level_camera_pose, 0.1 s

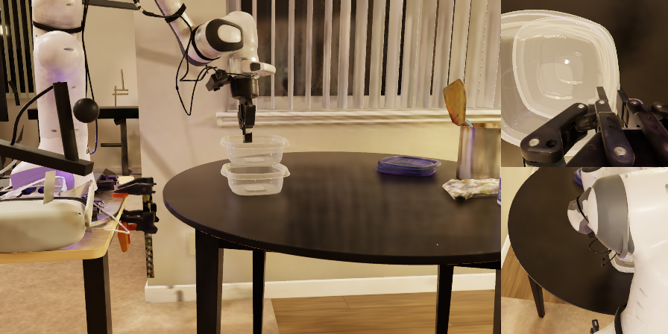R -9 182 1279, 5 97 -23, -21 23 95, 15. Camera 308, 0 20 98, 100 0 0
R498545570505597477479523595015

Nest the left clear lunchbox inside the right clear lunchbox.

R499551570506597477480524595000
